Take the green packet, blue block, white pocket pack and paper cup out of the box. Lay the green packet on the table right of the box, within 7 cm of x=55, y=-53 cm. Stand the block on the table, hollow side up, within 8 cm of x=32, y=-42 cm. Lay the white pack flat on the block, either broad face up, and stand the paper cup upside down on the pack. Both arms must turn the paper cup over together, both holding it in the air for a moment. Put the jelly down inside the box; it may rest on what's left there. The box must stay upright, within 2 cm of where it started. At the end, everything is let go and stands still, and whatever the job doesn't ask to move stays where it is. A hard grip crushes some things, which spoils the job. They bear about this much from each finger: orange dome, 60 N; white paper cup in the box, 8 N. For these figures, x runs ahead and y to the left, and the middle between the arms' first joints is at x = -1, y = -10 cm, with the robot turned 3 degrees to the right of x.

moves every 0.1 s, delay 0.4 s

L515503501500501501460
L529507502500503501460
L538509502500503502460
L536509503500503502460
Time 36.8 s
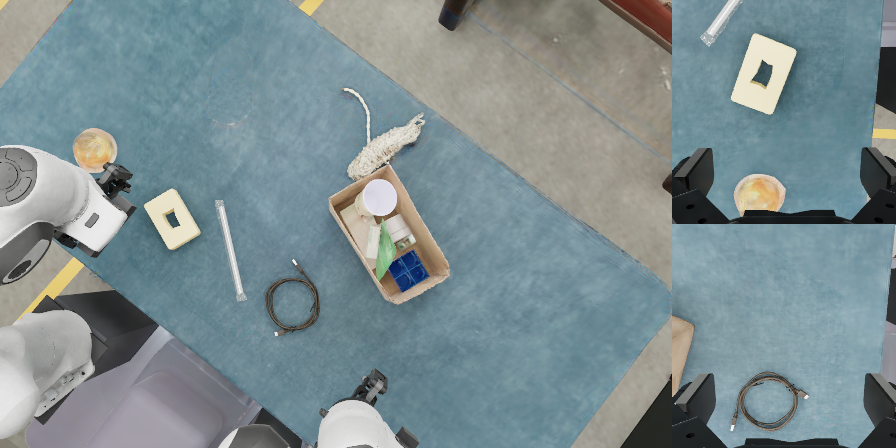C587 R508753192501600502437502423085e431671100 L410757271498600498437497422085e337670184

L534506502500503501460
L536507501499503501463
L523505501499501501472
L523505503500501501480
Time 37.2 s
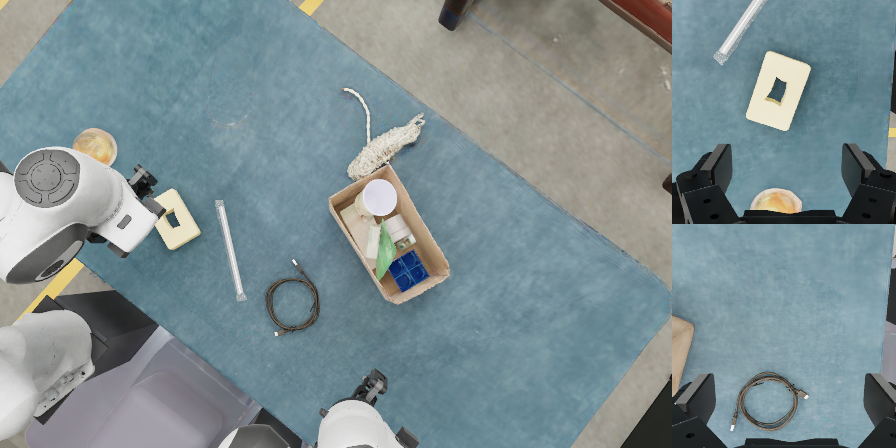C587 R508753192501600502437502423085e431671100 L421760272496600499434496425059e342667189

L527505502500502501489
L537509502500504502500
L525507502
L522504504500501501500
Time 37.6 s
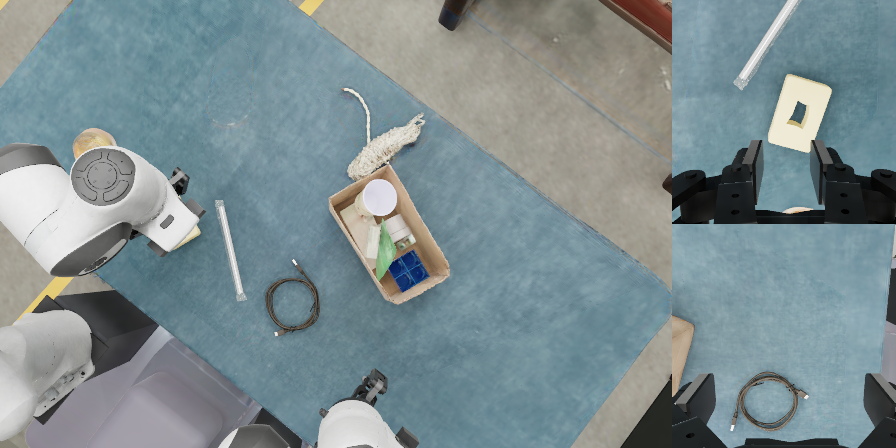C587 R508753192501600502437502423085e431671100 L434762272494600498432495427020e352664199

L525504502500502501500
L537509502500503502500
L526508502
L522505503500502501500
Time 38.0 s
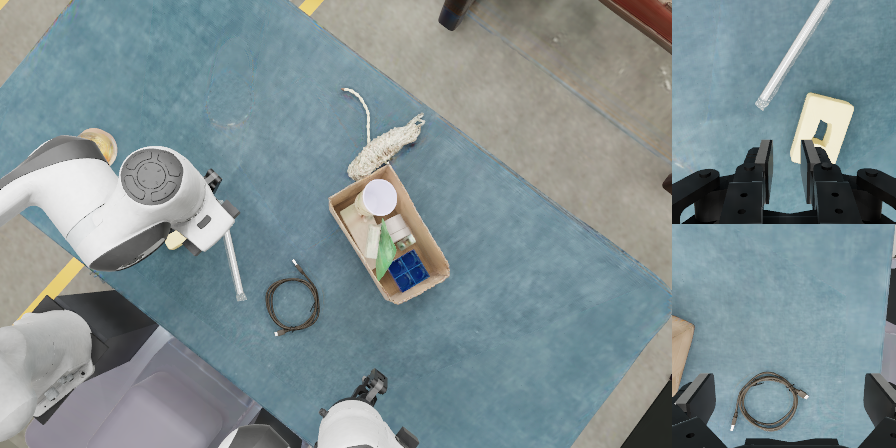C587 R508753192501600502437502423085e431671100 L445765273493600499429494430018e361663206

L525503503501503501500
L537508502500503502500
L526508502
L522505503500502501500
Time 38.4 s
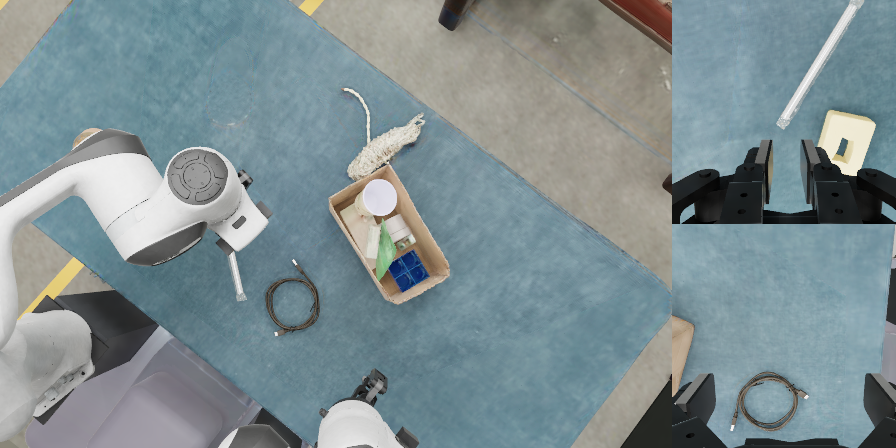C587 R508753192501600502437502423085e431671100 L456768273491600499427493432018e368663213

L524503502500503501500
L537508501500503502500
L525509502
L522506504500502501500
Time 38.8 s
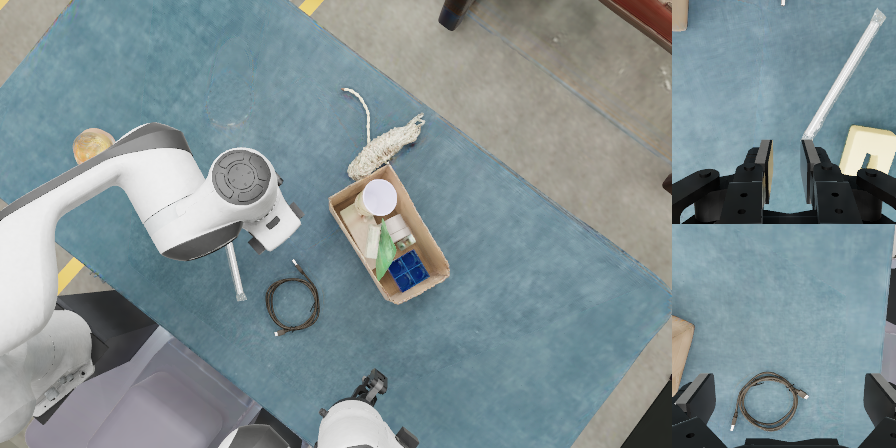C587 R508753192501600502437502423085e431671100 L467770273490599500424492435018e378666220

L525503503500503501500
L537507502500503502500
L526508502
L522506503500502502500
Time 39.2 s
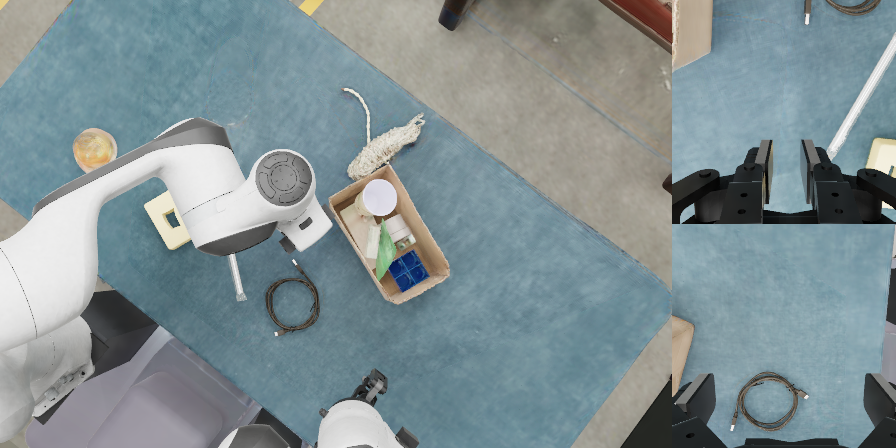C587 R508753192501600502437502423085e431671100 L478773273488599500422491438018e385669225

L525503503500503501500
L537508502500503502500
L525509501
L522505503500502502500
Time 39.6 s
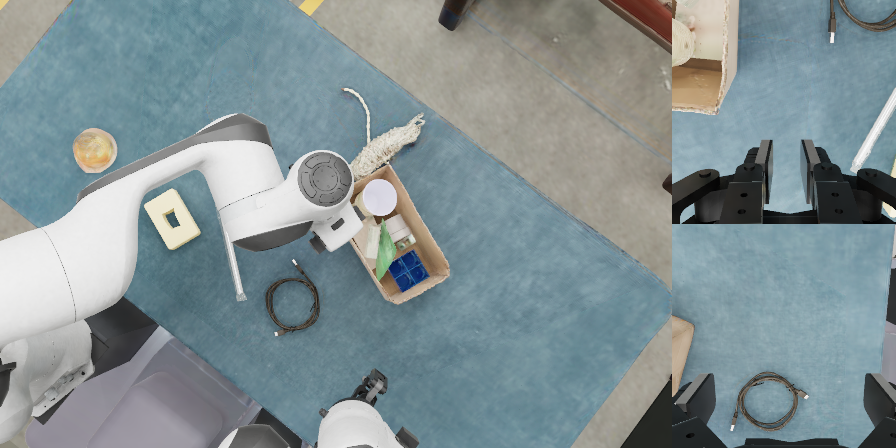C587 R508753192501600502437502423085e431671100 L490775274486599501420489441018e395675231

L526502503500503501500
L534507502500503502500
L525510501
L517505503500501501500
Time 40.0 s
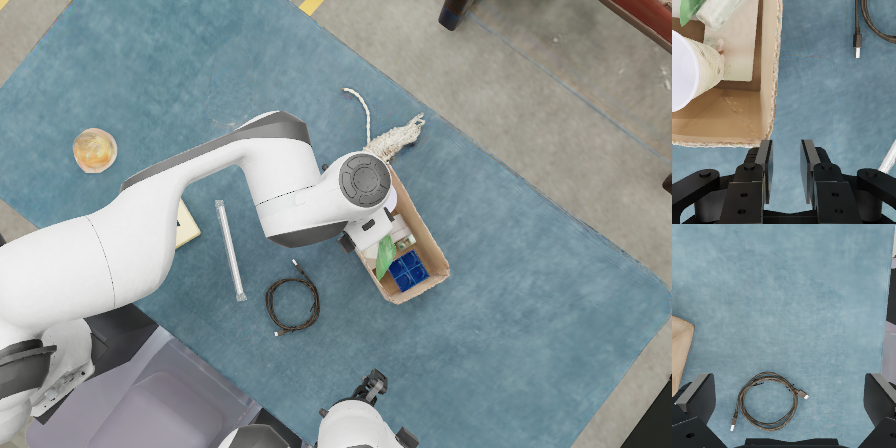C587 R508753192501600502437502423085e431671100 L501778274485599501418488444018e404682235

L514500504501502501500
L515502502
L514506500
L510503502
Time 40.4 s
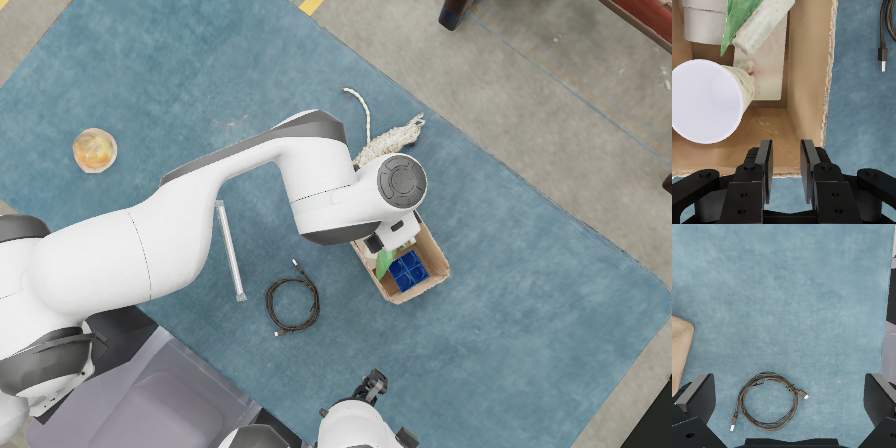C587 R508753192501600502437502423085e431671100 L511781274484599502416487447018e411688238

L507501503500501501500
L507502501
L508503500
L508503501
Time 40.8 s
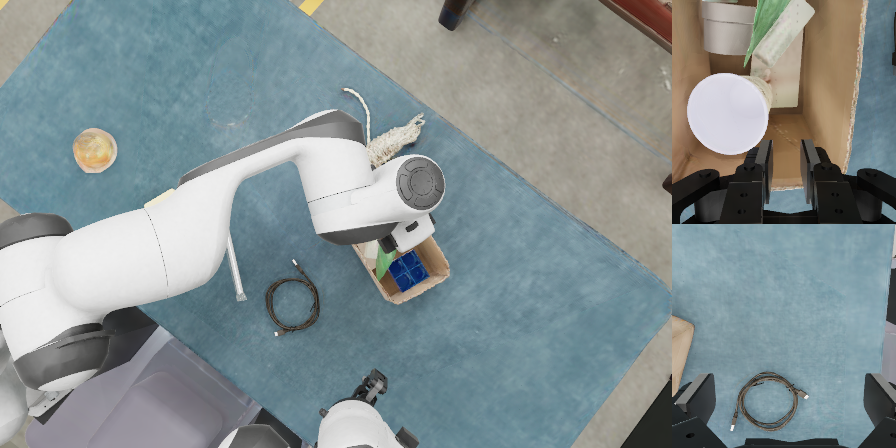C587 R508753192501600502437502423085e431671100 L517781274483599503415487448018e415693238

L506501502
L503501501
hold
hold
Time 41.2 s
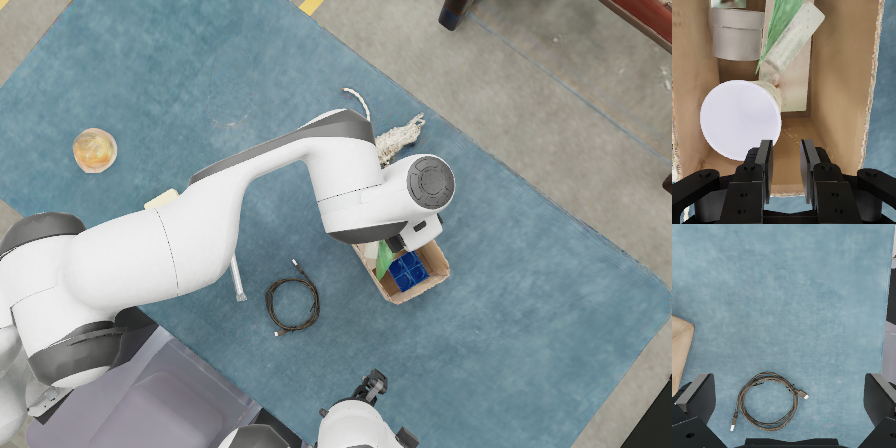C587 R508753192501600502437502423085e431671100 L520782275482598503415486449018e418696239

hold
hold
hold
hold
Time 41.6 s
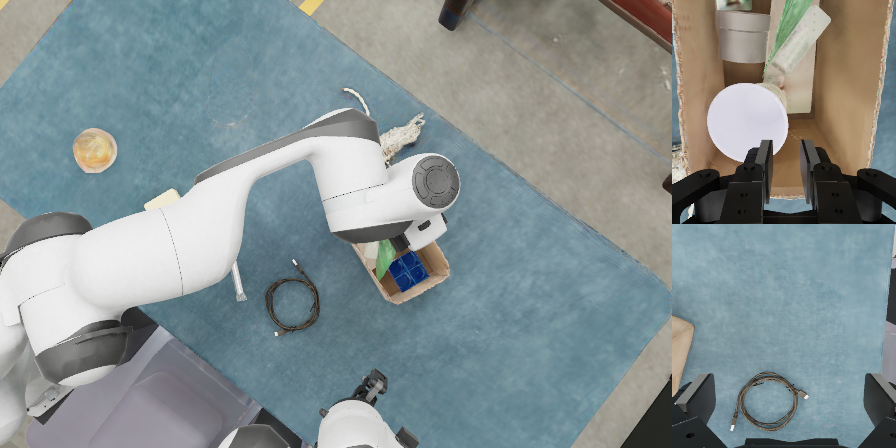C587 R508753192501600502437502423085e431671100 L521782275482598503415486449018e419698239

L499513500500501500500
L498525500
L497533500501501499500
L497531500
L496524500
L496522500
L496522502
L496522502
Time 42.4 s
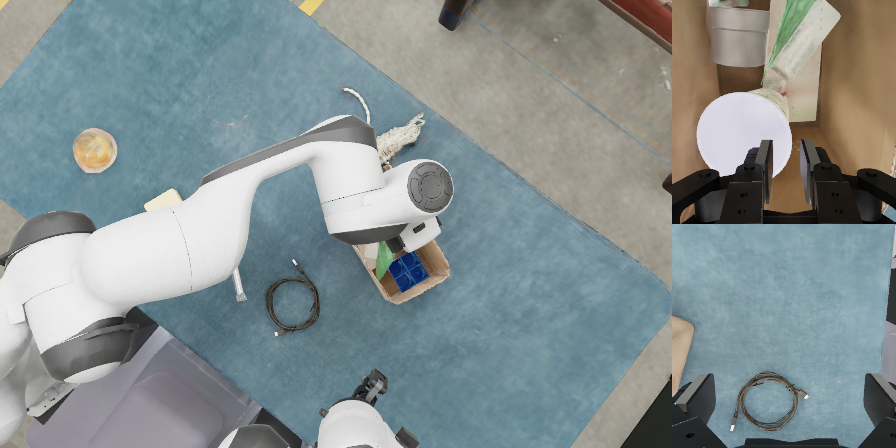C587 R508753192501600502437502423085e431671100 L520792275482598504414486450018e420699239

L496521501
L497520501
L498512500
L500503501
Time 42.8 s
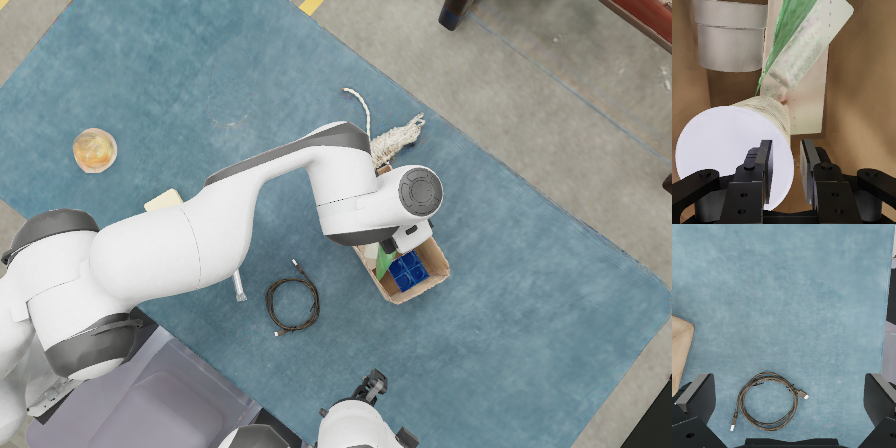C587 R508753192501600502437502423085e431671100 L518801275482598504414487450018e420700240

L500498500501500500489
L500498500501500500489
L499500499500500500492
hold
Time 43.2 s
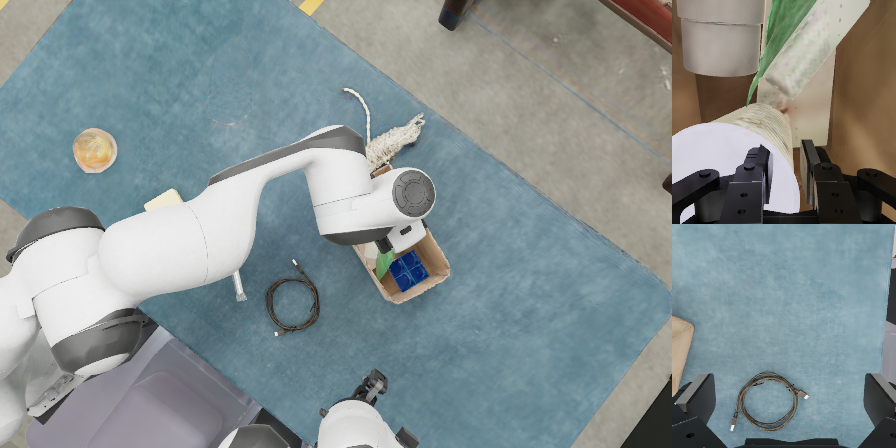C587 R508753192501600502437502423085e431671100 L517808275483598504414487450018e421702241

hold
hold
hold
hold
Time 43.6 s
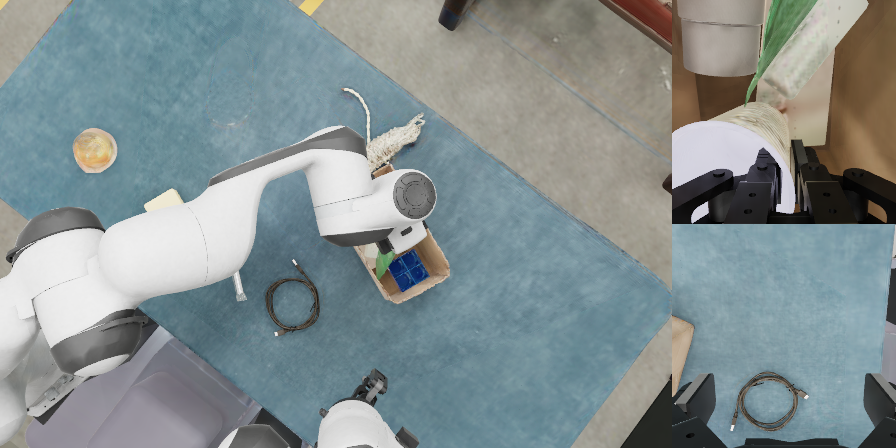C587 R508753192501600502437502423085e431671100 L517808275482598504415487450007e421702241

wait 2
L499491498
L498482495
L497471494
L497468494
L498461496
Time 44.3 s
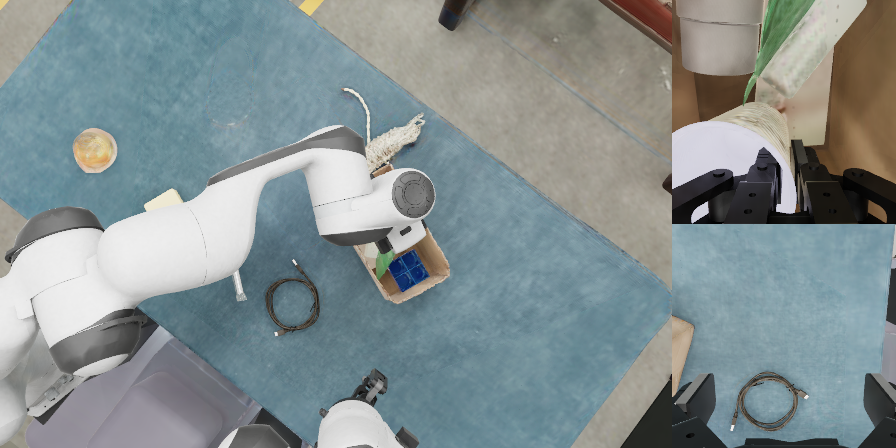C587 R508753192501600502437502423085e431671100 L517807275483598504414487450007e420700240

L498454496
L498448496
L497449495
L498458496
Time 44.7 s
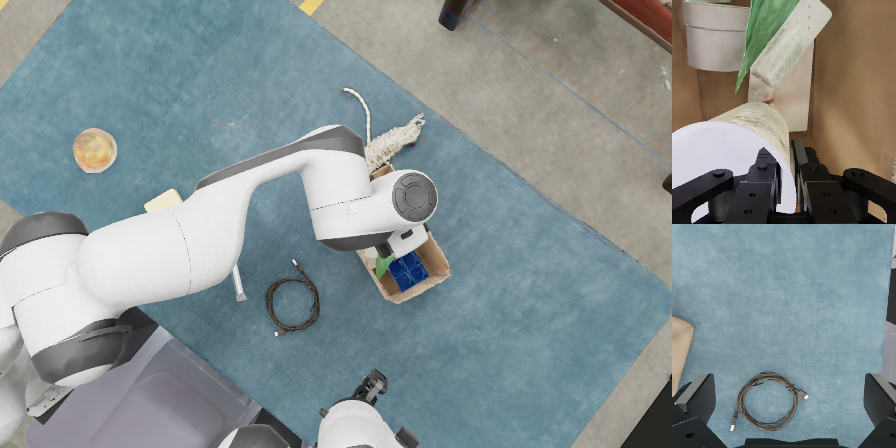C587 R508753192501600502437502423085e431671100 L516794273483598504414487450007e417695238

L499462496
L500480498
L500495499
L500505501
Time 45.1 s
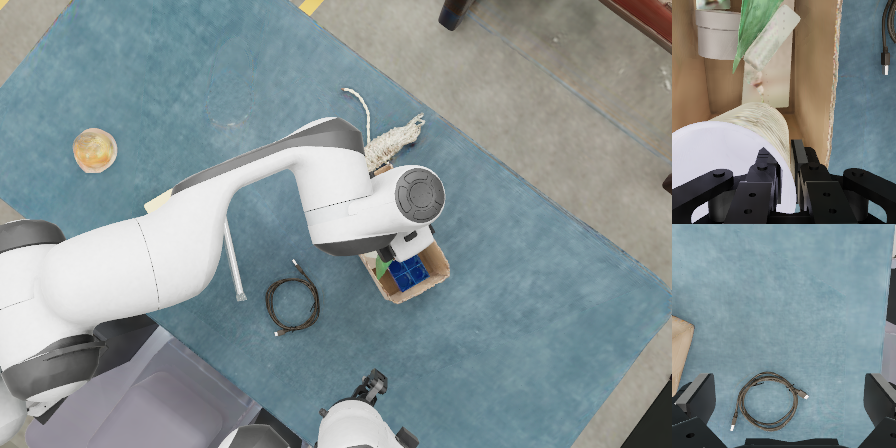C587 R508753192501600502437502423085e431671100 L515773271483598504414488450007e413689235

L501503501
L500499501
hold
hold
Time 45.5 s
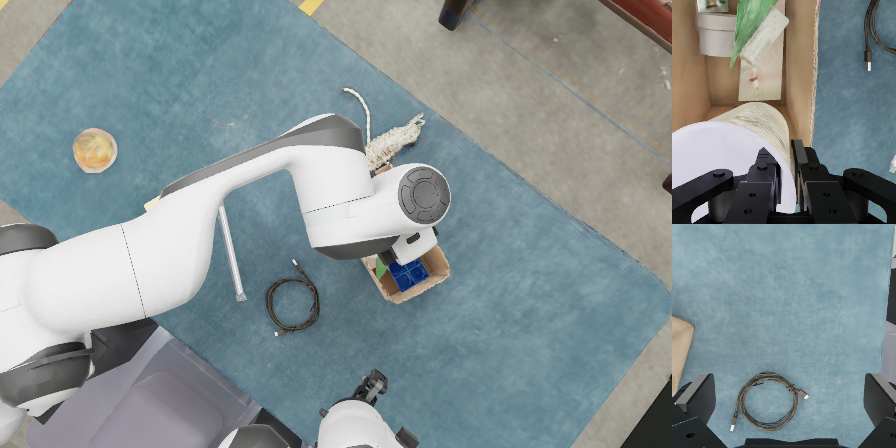C587 R508753192501600502437502423085e431671100 L515768270483598504414487450007e412688234

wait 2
L486500504501498498500
L471499508501495497500
L467499508501495496500
R505505511499505502460 L469499508500495496500
R509510522499509503460 L472502505501495496500
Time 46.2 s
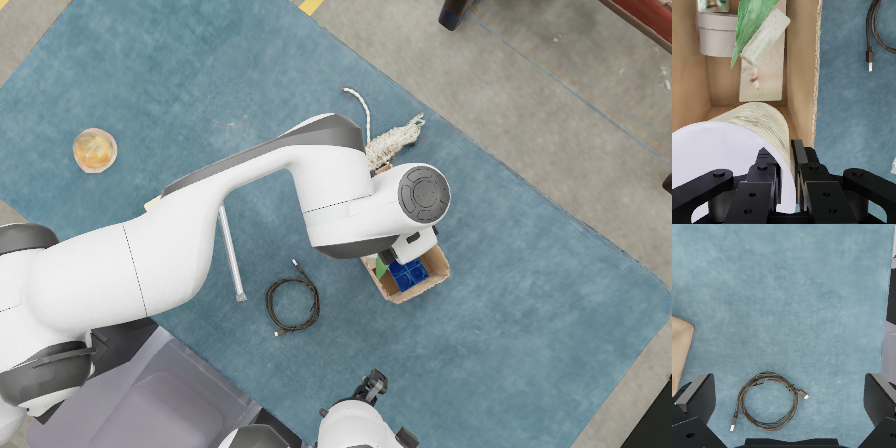C587 R508753192501600502437502423085e431671100 L515768271483598504415487450007e411687234

R513514530498510504460 L466502508501494496500
R508508518499506502462 L478499505501497497500
R507505516499507502471 L479499504500497497500
R509507521499510503480 L476501505500495496500
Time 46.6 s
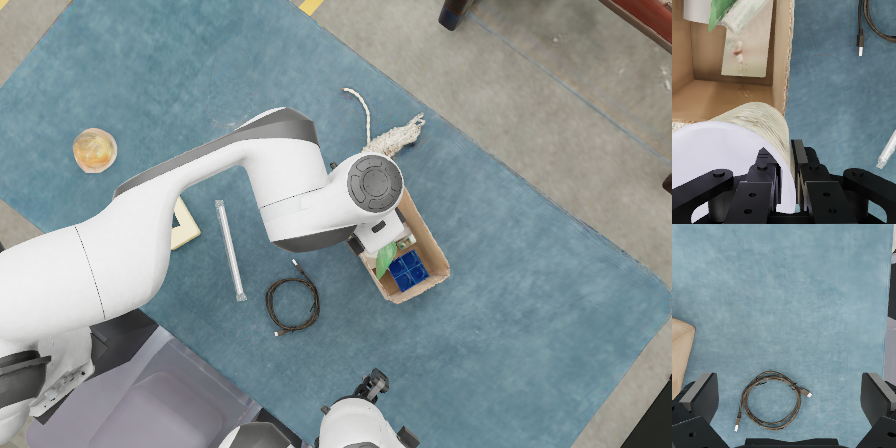C587 R509755196498600501432500427072e433669104 L501767275487599504419492442007e399677232

R513514531498511505489 L464501510501494495500
R510510521499506503500 L476499506501497497500
R508506518499507502500 L481500502501497498500
R508506521499510503500 L478501504501495497500
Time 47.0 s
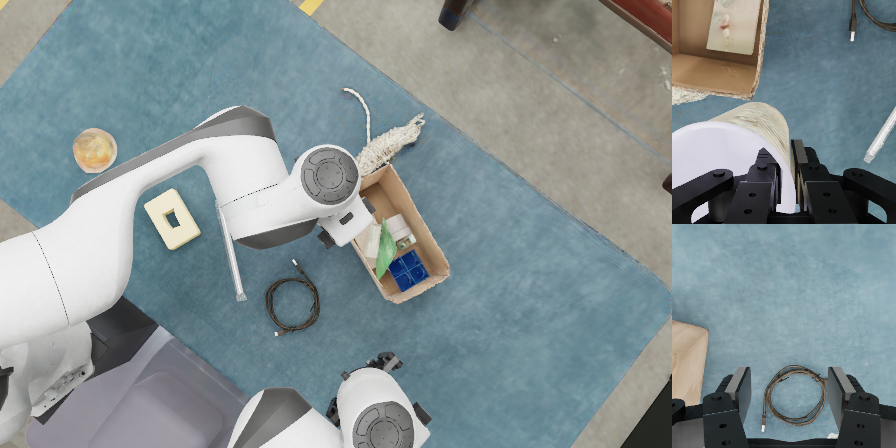C587 R512758203495600500424497435040e440665113 L492767277491599504422496438007e392672229

R512514531498512505500 L464500510501494495500
R511511521499507503500 L475498506500497497500
R509506518499506502500 L480500504500497497500
R507506521499509503500 L478501505501495497500
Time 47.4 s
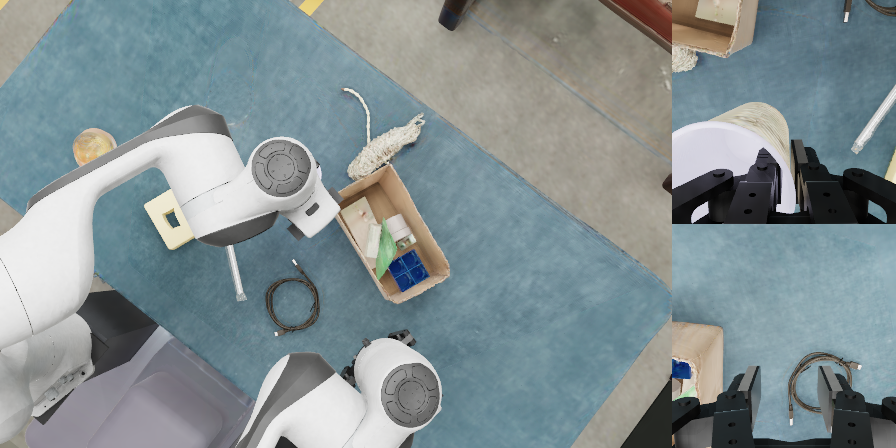C587 R516762212491600500417492445034e449663124 L482767280495600505426500432007e383668224

R512514530498512505500 L464501510502494496500
R515517533498512505500 L463498508501495496500
R514512531499512504500 L471499506501496496500
R512509530499511504500 L475501507501496496500
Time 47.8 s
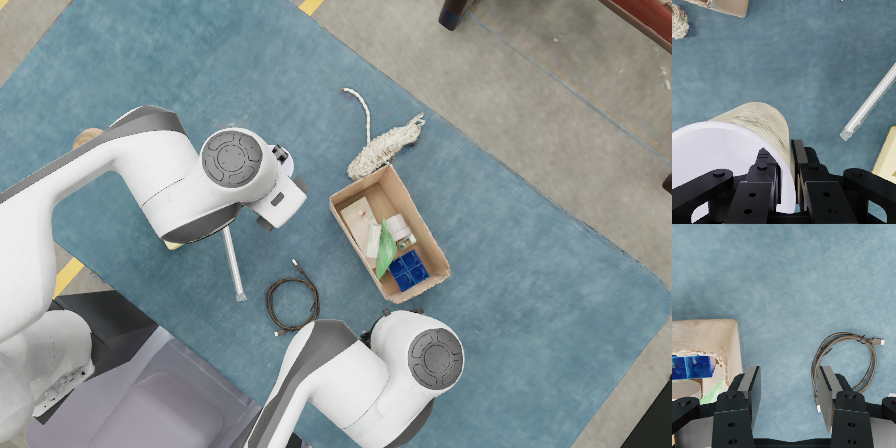C587 R520766221486599500411487456034e457663134 L471767284499600505431503427007e375665220

R512513529498511505500 L485501504501498498500
R513514529498511505500 L496500500
R511511526498510504500 L504499498
R507506517499507502500 L502500500
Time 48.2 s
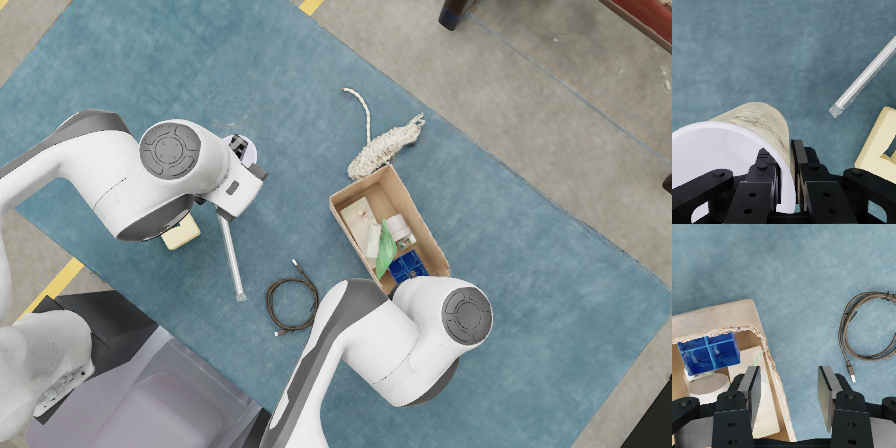C587 R526772233480598501406481473034e468666146 L457766288504600507438508422007e367663214

R505504514499505502500
R504504513499505502500
R506506513499505502500
R505506510500504502500
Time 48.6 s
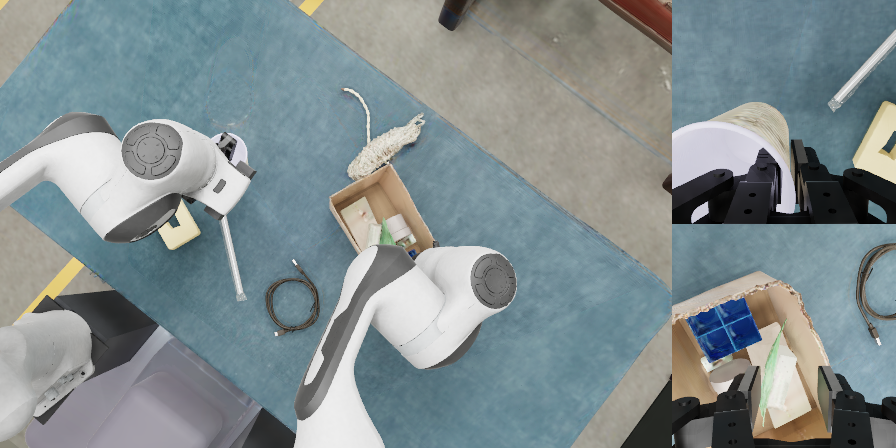C587 R531777244474597502404475488034e477671156 L455766288505600508438509422007e364663212

R503503508500503502500
R503502507499503501500
R503503507
R503504507499502501500
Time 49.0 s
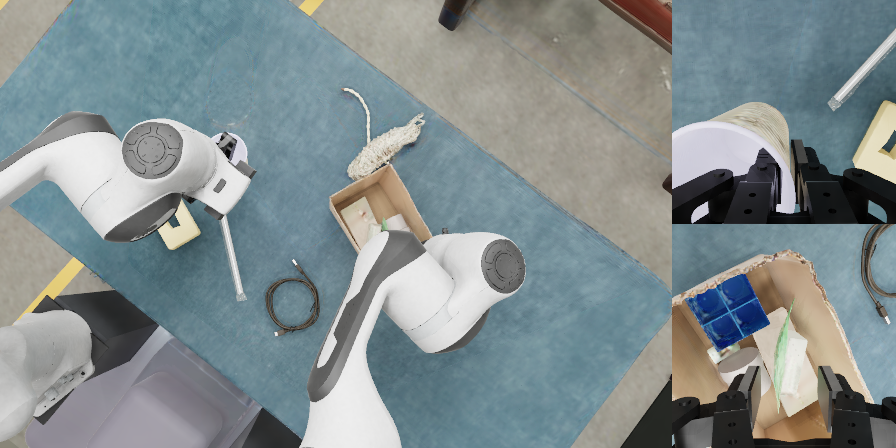C587 R533779249472596503404472495034e480674160 L455766288505600508438509422007e365663212

R503503506500503501500
R502502504
hold
hold
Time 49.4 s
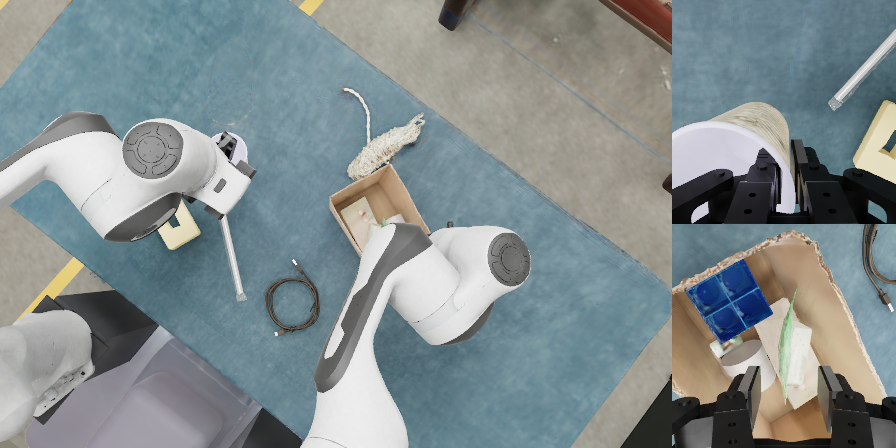C587 R534780252471596504404471498034e482676162 L455766288505600508438509422007e365663212

hold
hold
R497511502
R493522502
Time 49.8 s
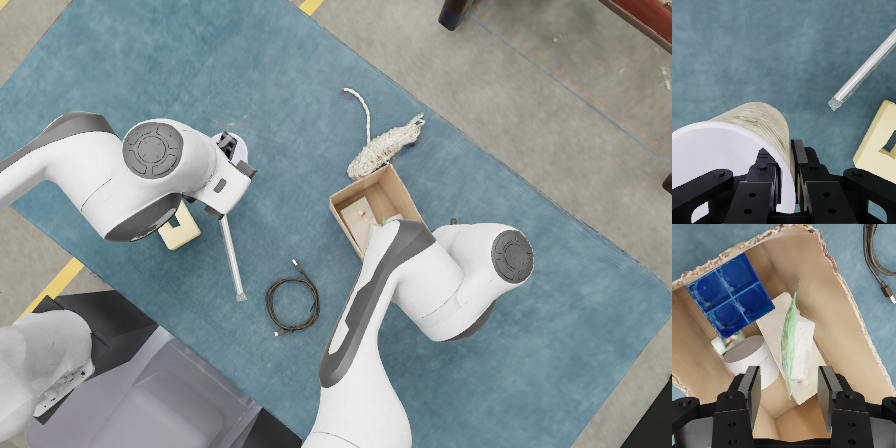C587 R535781253470595505404470500034e483677163 L455766288505600508438509422007e365663212

R491530503
R491528502
R494521502
R494520501
R494519502
R494519501
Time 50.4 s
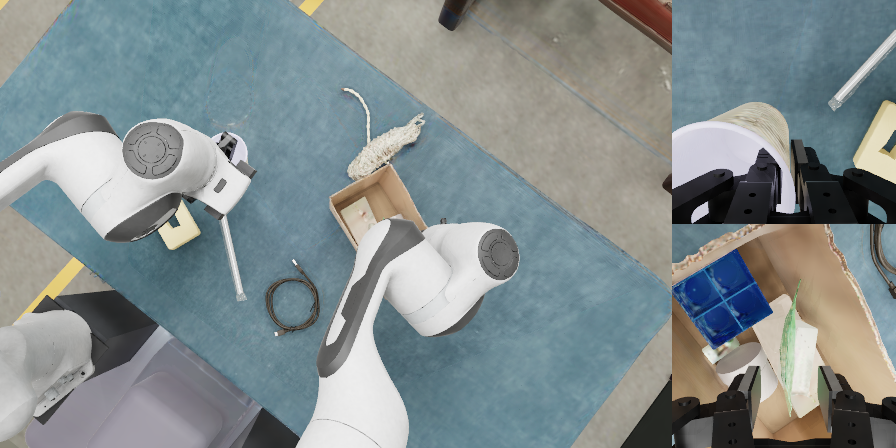C587 R532790253470595504405470501034e484678165 L455766288505600508438509422007e365663212

R497510501500500500466
R500502500500500500466
R501498501500500500469
R500499500500500500478
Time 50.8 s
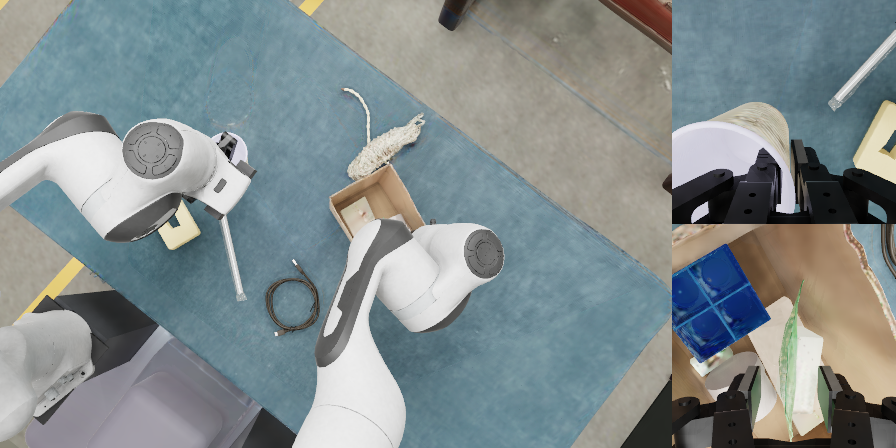C587 R529798254470595504405470501034e484680167 L455766288505600508438509422007e365663212

R500500499500500500487
hold
hold
hold
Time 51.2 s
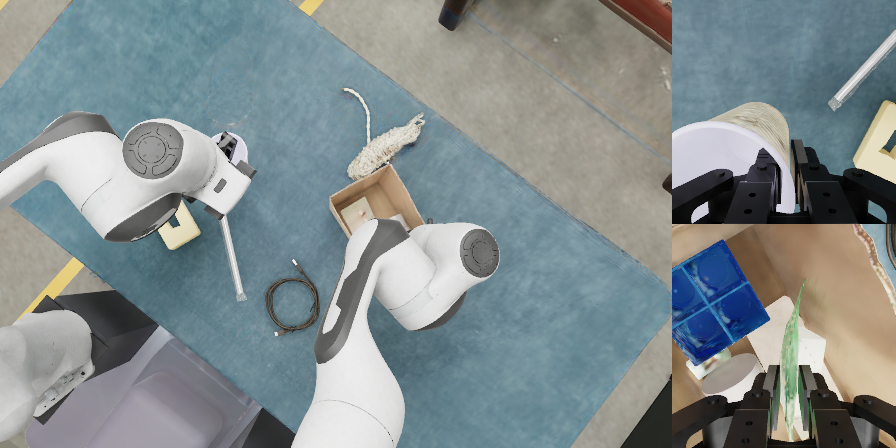C587 R529800254470595504404470501004e485680168 L455766288505600508438509422007e365663212

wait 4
R503489500
R507479499
R508470498
R508470498
R505465499
R503457500
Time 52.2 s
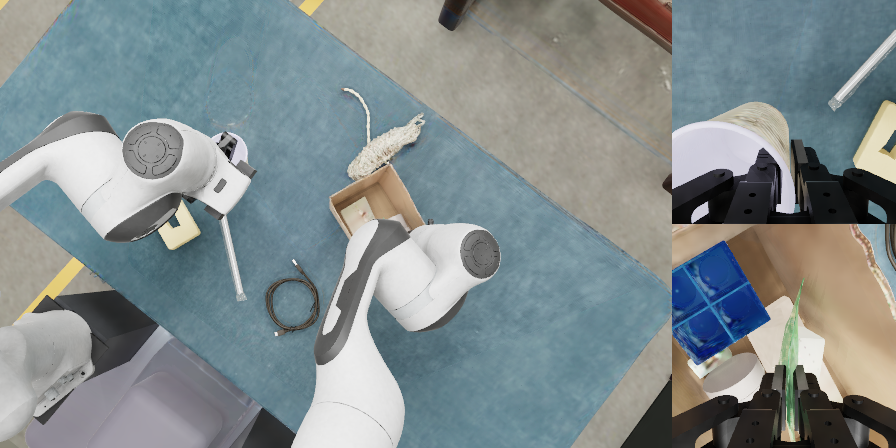C587 R530796254471596505404471500004e484679167 L455766288505600508438509422007e365663212

R502448499
R502447499
R502456499
R502463500
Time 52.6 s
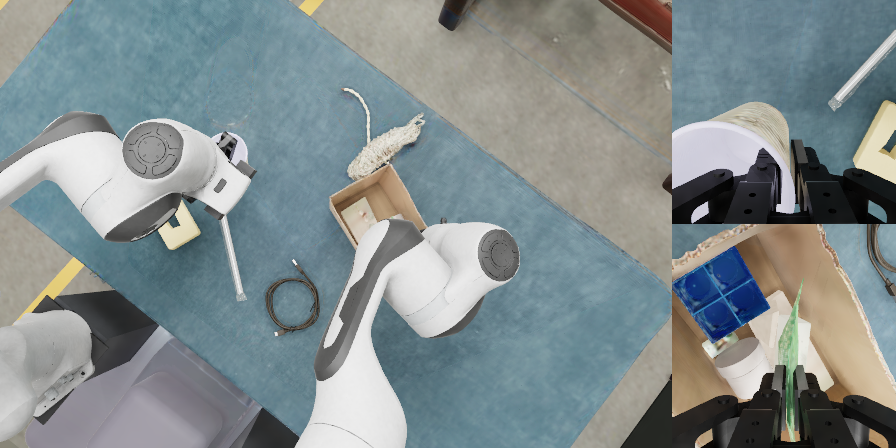C587 R532781254471595505404471500004e482676163 L455766288505600508438509422007e365663212

R501482500
R500496500
R500504499
R501502500
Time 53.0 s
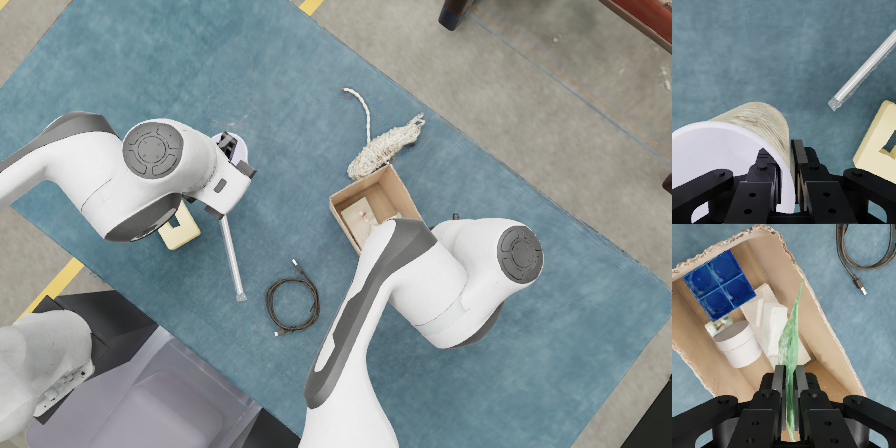C587 R533761254471595505404471500004e479673159 L455766288505600508438509422007e365663212

hold
hold
hold
hold
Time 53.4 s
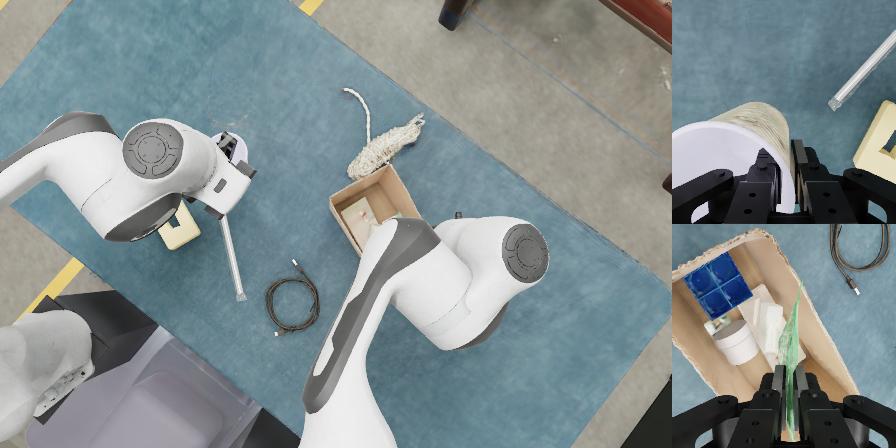C587 R533760254471595505404470501004e479673159 L455766288505600508438509422007e365663212

hold
R510502490500502504496
R521503480501504507496
R522503481502504506496
R519502483503504505496
R515502484502504506496
R523503476502505508496
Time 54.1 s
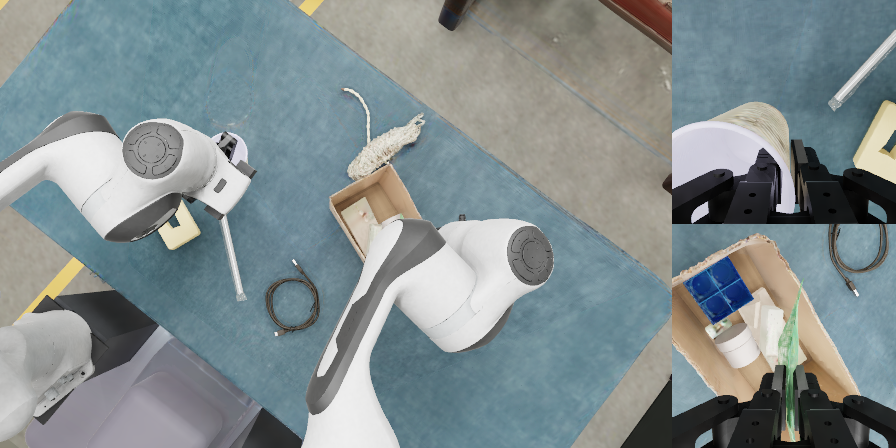C587 R536761249466594505406466504004e480673158 L455766288505600508438509422007e365663212

R528504474503505508496
R524503479503505507496
R521502480502504507496
R524502477503504507496
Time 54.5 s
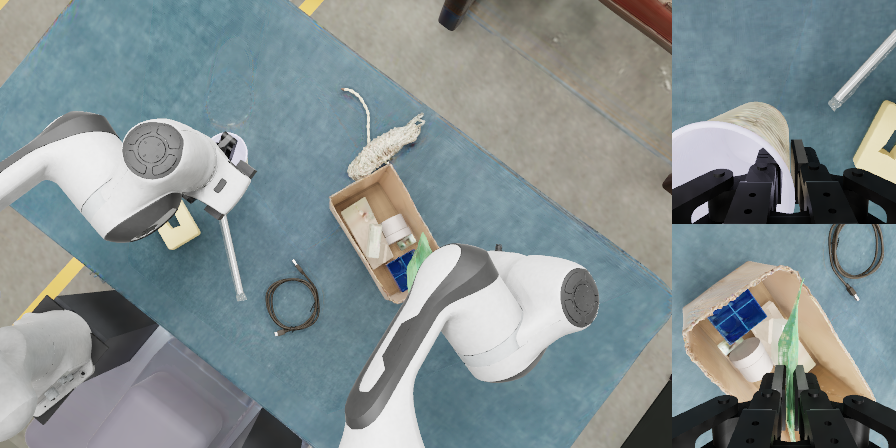C587 R544762242460591510409460508004e484674157 L455766288505600508438509422007e365663212

R526502477503505507496
R525503478503505507496
R523505479502505508496
R524508479503506508496
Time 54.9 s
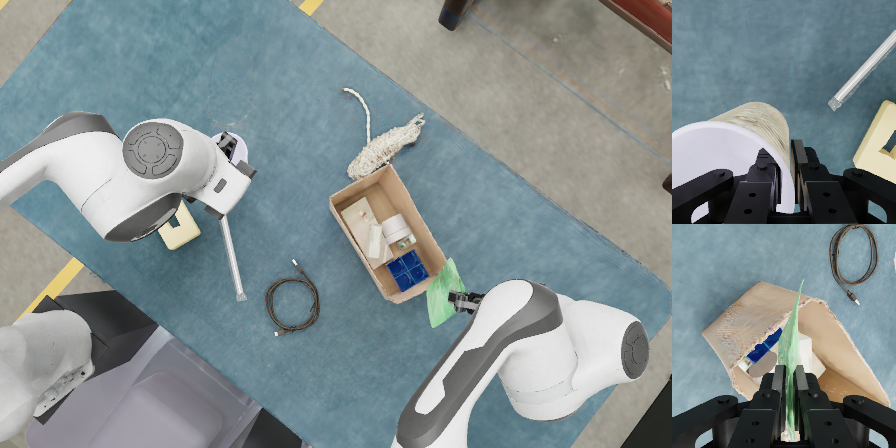C587 R555763230451586517415449514004e491677155 L455766288505600508438509422007e365663212

R523510479503506508496
R521515481503506509496
R519519484503506510496
R518523486503507509496
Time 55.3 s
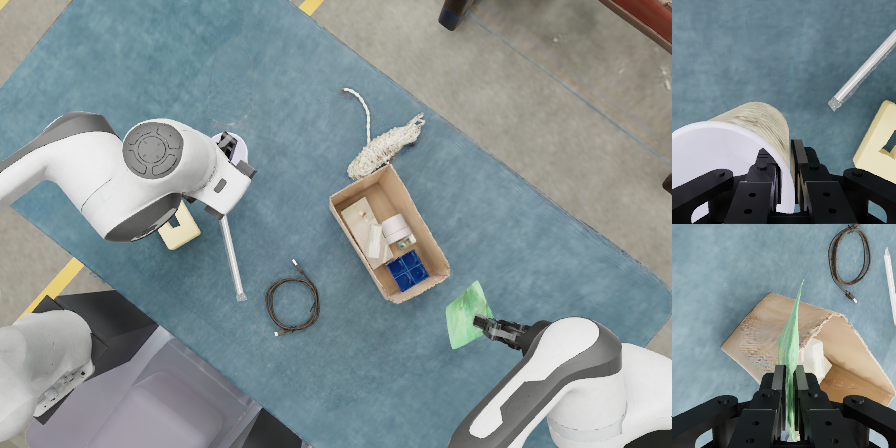C587 R565766220444579524423440519004e499682153 L455766288505600508438509422007e365663212

R514526489504507509496
R509527493504506509496
R508531495503506509496
R508534496503506508496
